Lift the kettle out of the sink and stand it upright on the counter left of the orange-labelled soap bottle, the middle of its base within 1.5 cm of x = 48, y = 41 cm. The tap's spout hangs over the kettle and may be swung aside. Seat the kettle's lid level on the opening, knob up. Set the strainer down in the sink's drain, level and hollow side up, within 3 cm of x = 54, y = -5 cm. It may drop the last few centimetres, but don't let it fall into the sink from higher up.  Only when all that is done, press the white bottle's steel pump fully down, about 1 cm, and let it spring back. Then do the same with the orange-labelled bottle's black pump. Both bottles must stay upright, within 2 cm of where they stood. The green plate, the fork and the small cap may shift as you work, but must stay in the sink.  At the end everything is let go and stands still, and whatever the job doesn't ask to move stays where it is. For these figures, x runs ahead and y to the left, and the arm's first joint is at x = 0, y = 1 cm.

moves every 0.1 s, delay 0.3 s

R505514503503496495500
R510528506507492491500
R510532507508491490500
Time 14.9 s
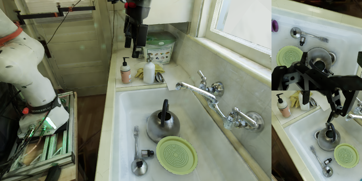C535 R494546365479598498468495595088e390464366

R510538510511490488492
R510539511512488486492
R508533511511489487494
R507534512512489486495
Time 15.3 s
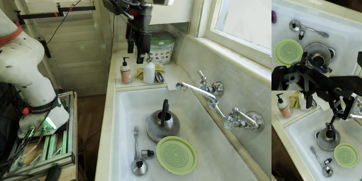C535 R499555366486599502461493592086e390464365

R509535514513488485495
R507531513512489487500
R508533512512489486500
R511536513512488485500
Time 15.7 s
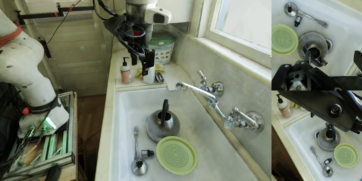C535 R503566369498599511450490586075e390464364

R511532511510490487500
R512536510510489487492
R514539510511488486492
R514534508509489487494
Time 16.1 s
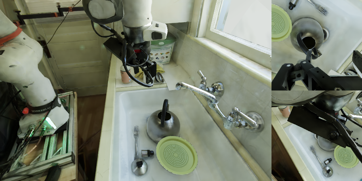C535 R506577372509597522440487579075e391465362

R516537505509489486495
R520539504510487485495
R517530502508490488500
R521531497508489487500
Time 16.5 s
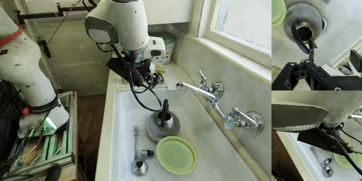C535 R509587375517592535430487570066e398465362

R528529496509487485500
R534528495512484484500
R538528492513483484500
R533521490508487488500
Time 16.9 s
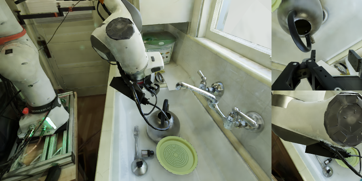C535 R512597377524584548421488561062e410466366

R533518488508488489495
R531514489508488490495
R530511490509488490500
R525509490507492492500
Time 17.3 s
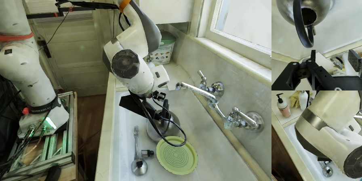C535 R518604376526575561413492548061e425471373

R522509492506493493500
R520507495506494493500
R519505497506494493500
R518504496506494494500
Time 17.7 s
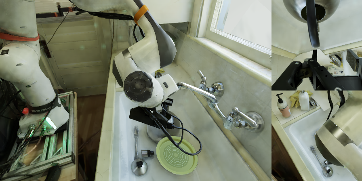C535 R524606373525568569408494539057e436477375

R517504496505495494500
R517504496505495494500
R517504496505495494500
R514502497505496495500
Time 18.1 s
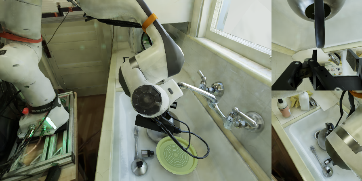C535 R527608373523564573406496533057e443482375

R511501497503498496500
R509500498502499497500
R508498499502500497500
R507497500502500497500
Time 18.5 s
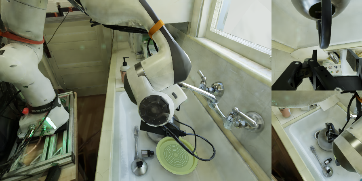C535 R529610372522561576404498529057e446485374

R507496500502500497500
R505497499502500498500
R504499499
R502500499
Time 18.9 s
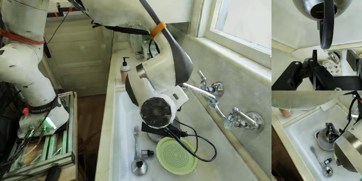C535 R530609372523560577404499529057e448486374

hold
hold
hold
hold
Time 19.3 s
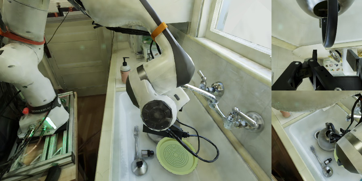C535 R531609372523559577404500529057e448486373

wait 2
R502507510
R504513518
R505518523
R503516516
R504516513
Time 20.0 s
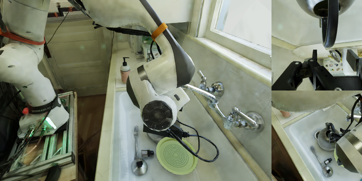C535 R532609374523558578404499529057e449487374

R505514510497501500500
R505513509497501499500
R505512509497501500500
R504512508497501500500
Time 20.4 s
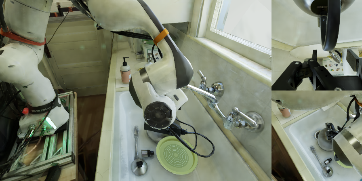C535 R532613379523557579404499529057e450488375

R503509505497501500500
R503509505497501500500
R503509505496500500500
R503509505496500500500
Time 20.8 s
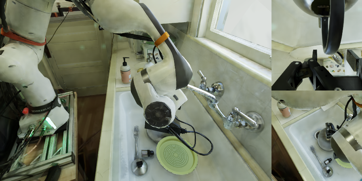C535 R533616382524557579404499529057e451489376

R503508504496500500500
R502508503497501500500
R502506501497501500500
R501506500497501500500
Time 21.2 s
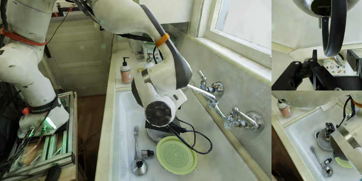C535 R534617384523557579404499529057e452490377

R501505499497500500500
R501505499497500500500
R501504499497500500460
R501504499497500500460
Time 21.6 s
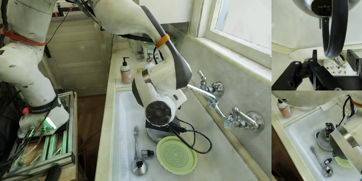C535 R534617384524557579404499530057e452490377

R500504500497500500460
R500503500498500500460
R499501500499500500468
R499500499500500500478
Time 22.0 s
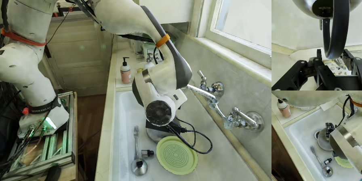C535 R534618384524558578404499530032e452490377

R499500499500501500478
R499500499500501500478
hold
hold
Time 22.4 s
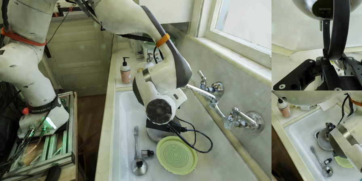C535 R535618384524559577404500529022e452490378

hold
hold
hold
hold
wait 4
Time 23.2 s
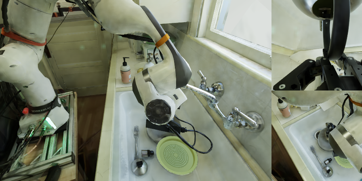C535 R535618384525559577405500530022e452490378

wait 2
R492491504
R486482509
R476472512500497500490
R468462516501494500490
R455449516502486500490
R447438515503480499490
R448426517504480498490
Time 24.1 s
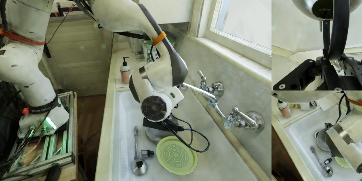C535 R530618385523561576404499529022e448486378

R464435515505486498490
R468430518506489498490
R472424524506492500490
R479436520505494501490
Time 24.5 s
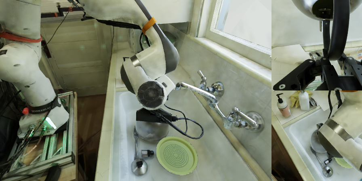C535 R516607388509563577401500512022e438478376

R482427524505496501490
R482420526504497501490
R486433519503499501490
R485426522503499501490
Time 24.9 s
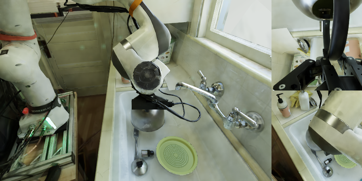C535 R510594393504561579400501505022e425471372

R483421524
R481414527502498501490
R485429521
R484426521
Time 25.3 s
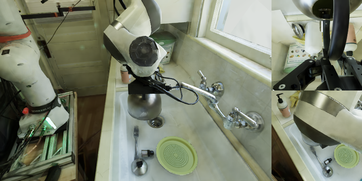C535 R506579399502560580400500503022e411467367

R483424521501499500490
R481417524
R485432518
R483428518500499500490
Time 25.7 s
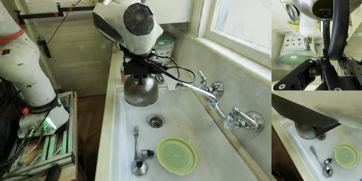C535 R502562407500559581400500500022e397465361

R480429520500498501490
R477425526
R475425535500498502490
R475428541500498502490
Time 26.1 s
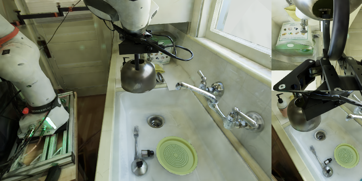C535 R498546413500559581400501499022e386466357

R476441543499498503490
R478452542499499503490
R483461539
R486468540
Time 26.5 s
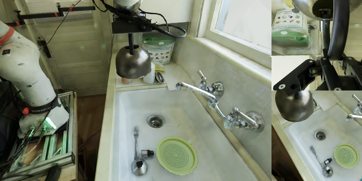C535 R491531426498559581400501497022e377467355

R488471543501502502490
R487474546502502503490
R489476535502502503490
R489477536502502502490
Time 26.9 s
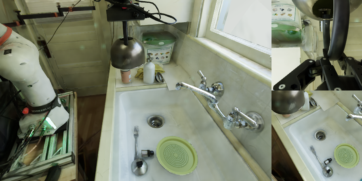C535 R486527438495560580400499495022e375468354

R489477538502502502490
R487476544502503502490
R489477536502502502490
R489477538501502503490
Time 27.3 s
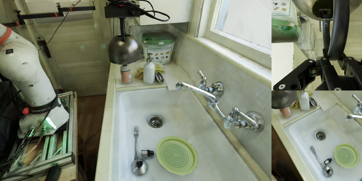C535 R482526449494560580400498494022e375468355

R490477539502502503490
R489477545502502503490
R492478539502502503490
R492479542502502503490
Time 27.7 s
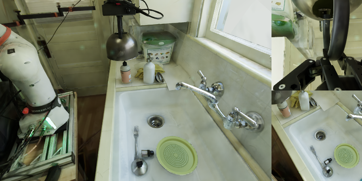C535 R477525459494560580400497495022e375467356

R493478544502502503490
R492477550502502503490
R495476542502501502490
R496481544502501502490
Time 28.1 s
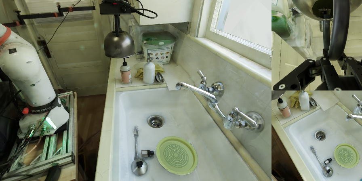C535 R473525469494560580400496495022e376467357

R498487546502501502490
R498491549502501503490
R498498551502501503490
R500504551502501503490
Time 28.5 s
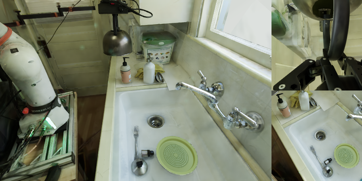C535 R469526479494560579400496496022e379466360

R502508551503501502490
R504500540503500502490
R506504537503500501490
R509507534504499500490
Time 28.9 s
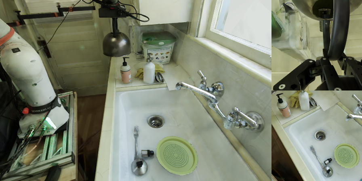C535 R466534490494561579400494497022e384465365

R510512536504499499490
R511519534504499500490
R513523531504499500490
R514525529504499500490
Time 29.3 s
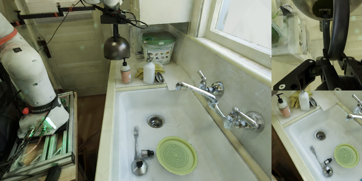C535 R467543496494562579400493498022e390464371

R513512526504499499490
R514511526504499499490
R514510526505499499490
R514511526505499500490
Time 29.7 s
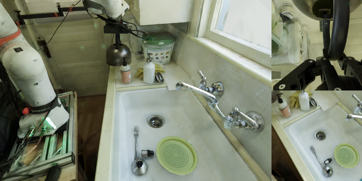C535 R468557499494562578400492498022e396465378

R514510525505499500490
R513507525505499500490
R513501524505499499490
R512496524506499499490
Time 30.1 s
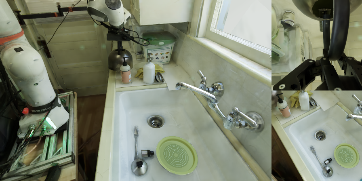C535 R470567501494563578400493498022e402466383

R511492523506499499490
R509492521505499500490
R508491519504499500490
R507494518504499501490
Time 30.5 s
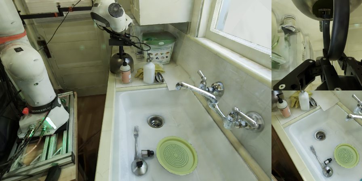C535 R471572502494562578400493497022e405467387

R507496517504499501490
R506499517503499501490
R506502516503499501490
R506502516503499501490
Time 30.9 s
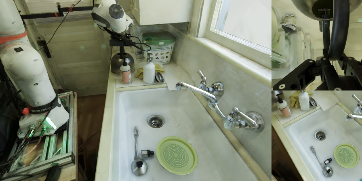C535 R472572503494561579400494497022e406467388

R505501515
R505501515
R505501514
R504501514
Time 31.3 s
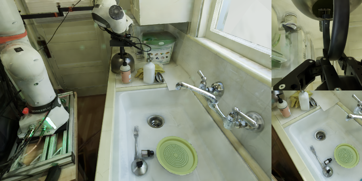C535 R472573504495560580400494498022e407467388

R504501514
R504501513
R503501510
R501501507
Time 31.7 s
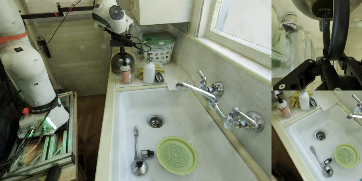C535 R473573505495560580400494498022e407468389

R500501504
R499501502
hold
hold
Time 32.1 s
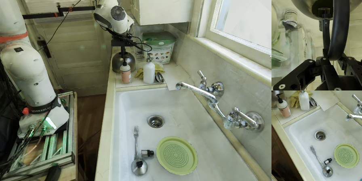C535 R473573507494559580400494497022e409468390

hold
R499501500500499501528
R499501500500499501528
R499501500500499501528
R499498500500499500518
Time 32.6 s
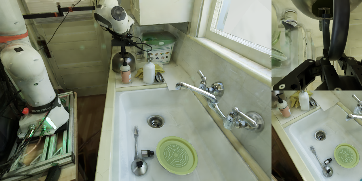C535 R474573507494559581400494497022e409469391

R500493500501499500508
R501490500
R500492499
R499494498
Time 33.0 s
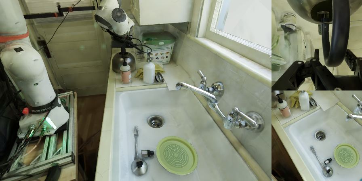C535 R473575508493560580400492497050e410469392

R498496497
R497498497
R497499497
R497500497
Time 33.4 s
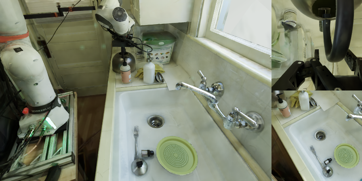C535 R474573508493559581400493496050e410469391

R497489477
R498477457498501501500
R500477444495502501500
R501480440492502501500
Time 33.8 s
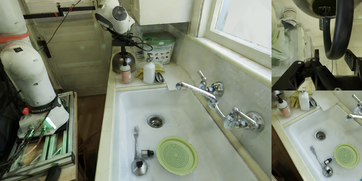C535 R474573507492559580400494495050e408468389

R500487442491502501500
R498494459493502502500
R499499460492502502500
R501502459490502502500
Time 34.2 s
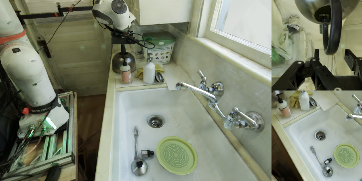C535 R476567492493564576400494496050e402466382

R504503454488502502500
R504500463491502502500
R504499462491503502500
R505500459490503502500
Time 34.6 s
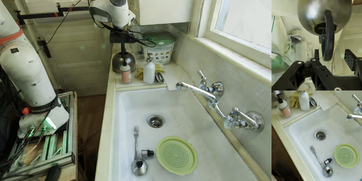C535 R476568479493572569400494497050e397464376

R506500454489502502500
R505499464492502501500
R505499463492503501500
R505500461490503501500
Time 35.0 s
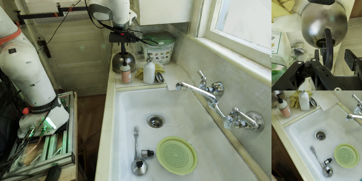C535 R478569467493580560400493498050e393464373

R506501456488502501500
R506499466491502501500
R507502466491503501500
R507505464490503501500
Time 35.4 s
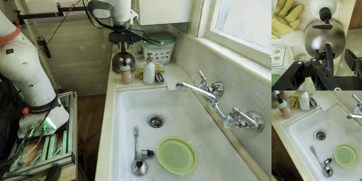C535 R480570455493586551400492499050e390464370

R508509459488503501500
R506506469491502500500
R507508470491502500500
R507511468489502500500
